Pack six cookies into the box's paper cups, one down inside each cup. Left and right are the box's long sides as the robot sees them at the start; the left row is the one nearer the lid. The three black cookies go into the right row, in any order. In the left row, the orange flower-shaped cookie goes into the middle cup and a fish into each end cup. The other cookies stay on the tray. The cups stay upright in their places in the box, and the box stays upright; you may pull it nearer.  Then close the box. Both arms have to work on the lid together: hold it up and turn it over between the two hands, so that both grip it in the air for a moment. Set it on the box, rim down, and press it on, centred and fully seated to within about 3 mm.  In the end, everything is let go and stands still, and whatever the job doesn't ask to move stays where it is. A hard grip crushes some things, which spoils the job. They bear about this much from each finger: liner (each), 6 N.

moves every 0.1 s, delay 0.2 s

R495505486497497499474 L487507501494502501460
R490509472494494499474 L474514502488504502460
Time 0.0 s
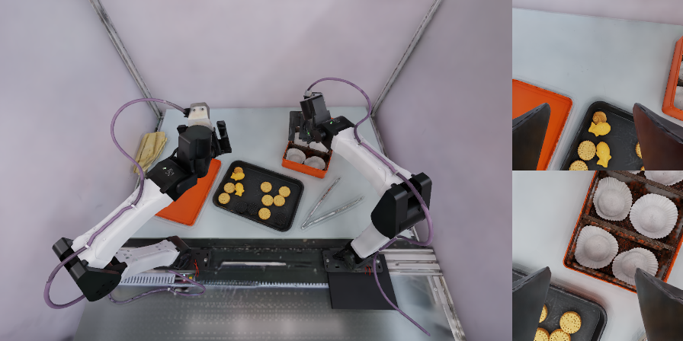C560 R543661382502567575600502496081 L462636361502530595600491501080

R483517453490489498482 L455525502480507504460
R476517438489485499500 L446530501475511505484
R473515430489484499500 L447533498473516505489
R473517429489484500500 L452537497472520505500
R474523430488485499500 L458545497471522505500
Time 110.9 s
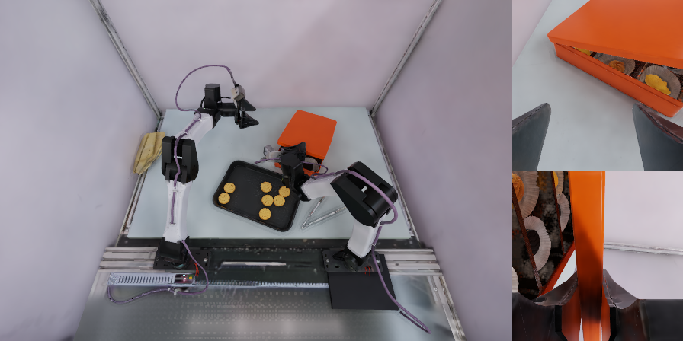C560 R542679382515515598507401514014 L497673420598514515516500401080

R497524491
R498518492
R498516493
R499516493
R498519493
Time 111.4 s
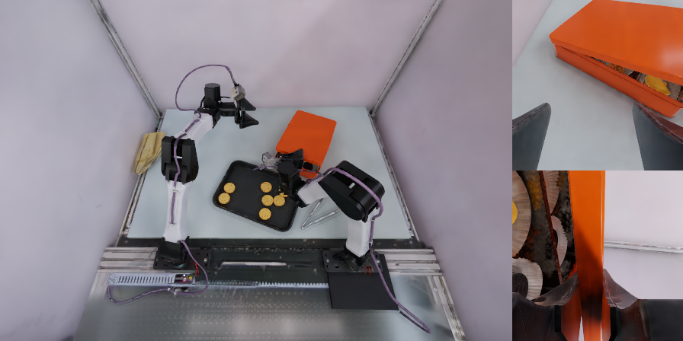C560 R541685380516514598508401512014 L497672420598514515516500401080

R498521493
R498522493497501499500
R498522493497500499500
R498519493496500499508
R498518493496500499500
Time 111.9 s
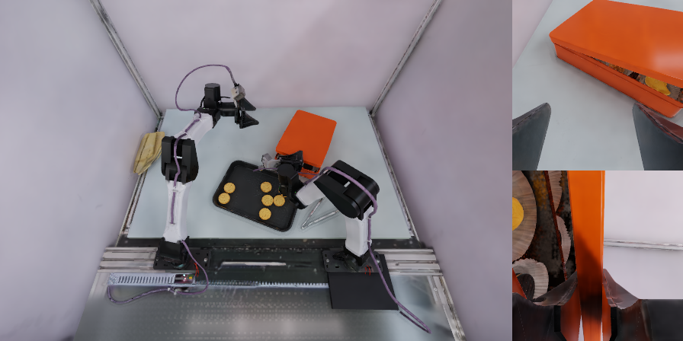C560 R541687380517512598509401511015 L497672420598514515516500401080

R498516494496500499500
R498516494496500499500
R498516495496500499500
R498515495496500499500
R498514495497500499500
R499512496497500499500
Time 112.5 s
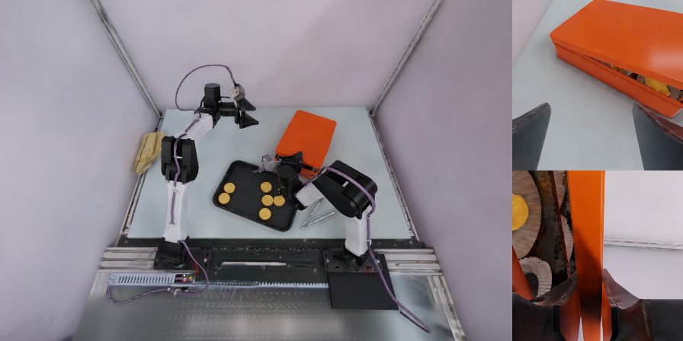C560 R541688379517513598509401511015 L497672420598514515516500401080

R499510498497500500508
R500506499
R500504500
R500503500499499499508
hold
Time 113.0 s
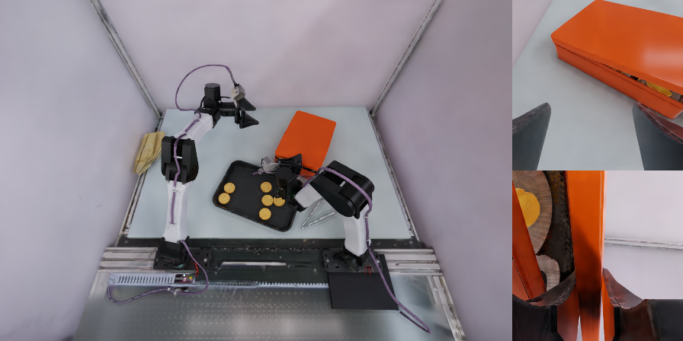C560 R540691378517515597509401513017 L497672420598514515516500401080

hold
hold
hold
hold
R501497501500500499514
R501494501500500499510
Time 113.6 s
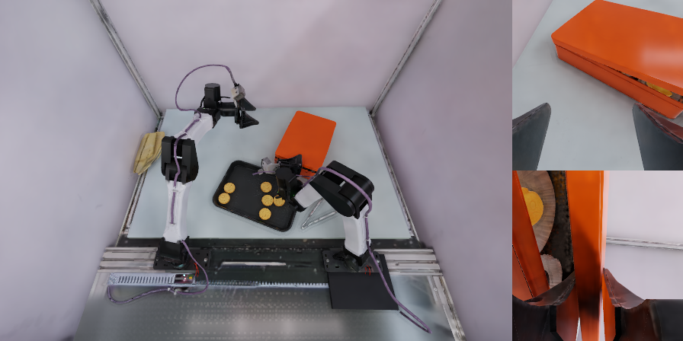C560 R540691378517515597509401514018 L497672420598514515516500401080

R498493495501500499507
R495491488
R492491482
R491490477
R493488477502503501500
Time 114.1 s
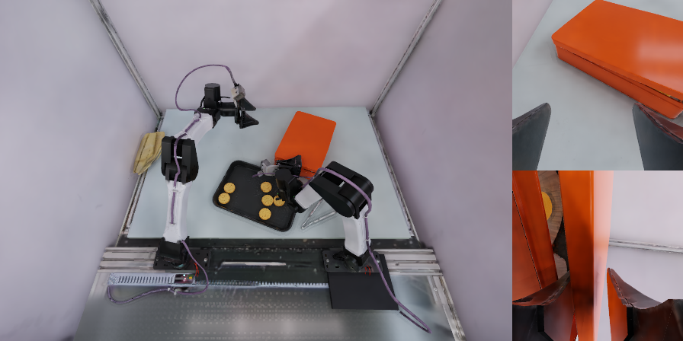C560 R538693375515517598508402516027 L497672420598514515516500401080

R495488476502503500500
R496486477500503500500
R497484478499504500500
R500472485494504502500
R503460492489504504500
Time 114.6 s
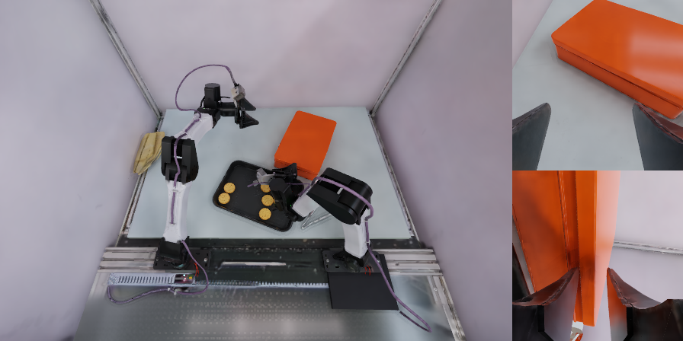C560 R533695366512520597507402519027 L497672420598514516516500401080

R506451500482502505473
R503448506476500506473
R510464521469497505483
R522483532464496502500
R530502543461494501500
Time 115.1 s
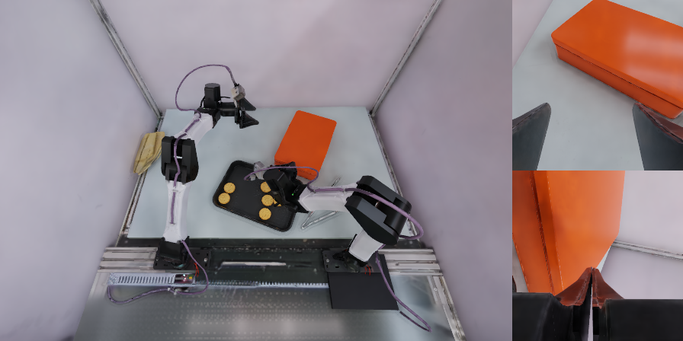C560 R531678367508538592517409537000 L497672420598514516516500401080

R530508548460492502500
R524511552461489503500
R521510553462487504500
R519510548466486504500
R519511544469486504500
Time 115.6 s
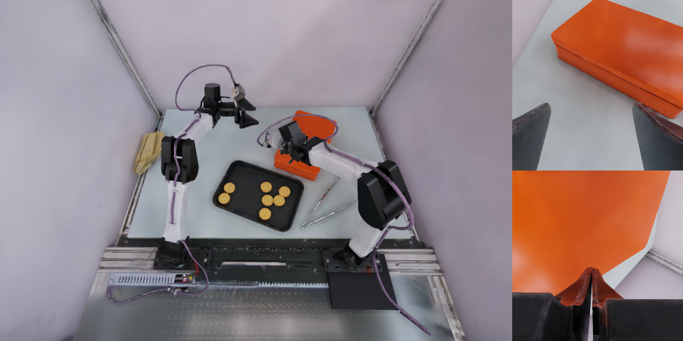C560 R544680390503575566524436573000 L497672420598514516516500401080

R517515531475487503500
R514515523480488502500
R511511512486489501500
R508503510492490500500
R506494506497492500500
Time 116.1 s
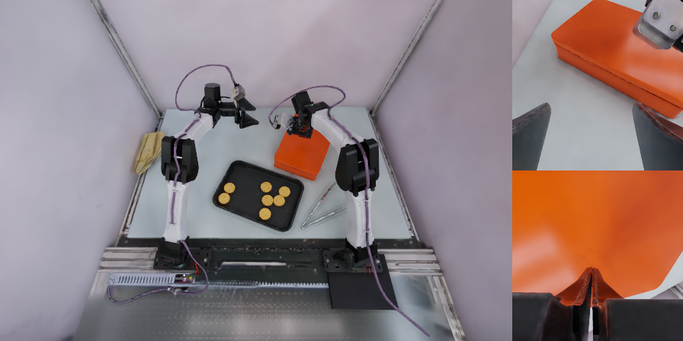C560 R550690406495592539522463590000 L497672420598514516516500401080

R505487506500493500500
R505484508502494500500
R505483510504495499500
R506485510504495499500
R507487509504496499500
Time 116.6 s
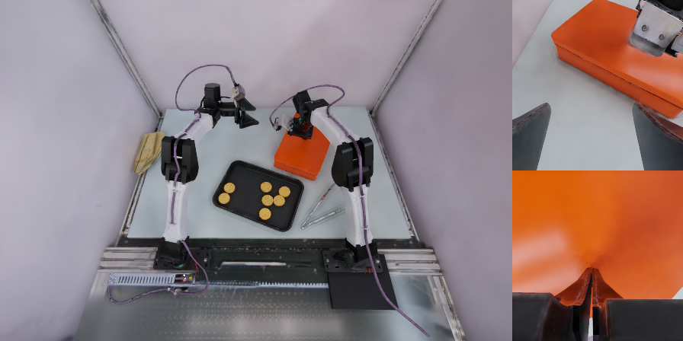C560 R550692406493594533520469593000 L497672420598514516516500401080

R506487509504496499500
R504490507503497499500
R501492504502498500500
R499496501
hold
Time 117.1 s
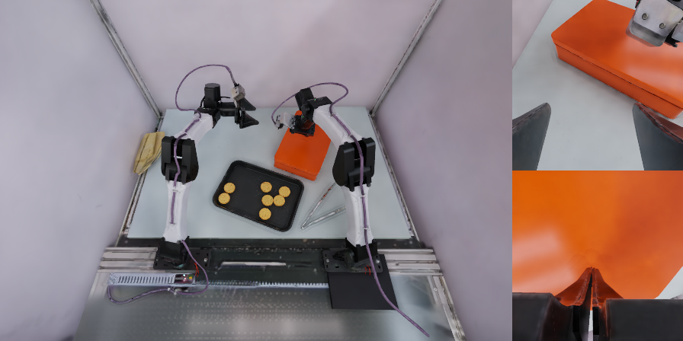C560 R552689408492593536516466593000 L497672420598514516516500401080

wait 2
R499507499
R499515499
R499523499
R499529500
R499529497498500500500
